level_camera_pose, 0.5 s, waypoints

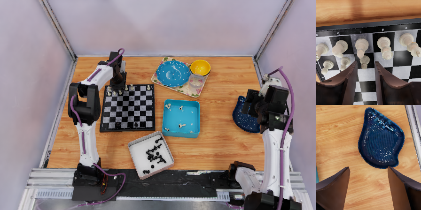R 387 737 417, 20 65 73, 97 0 -26, 60. L -220 914 634, 2 94 34, 100 0 -6, 26. Camera 958, -1 86 51, 100 2 0
R597684354520565573597500474060 L445729409502594534600500494026

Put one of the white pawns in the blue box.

L445728409502594534600500495000
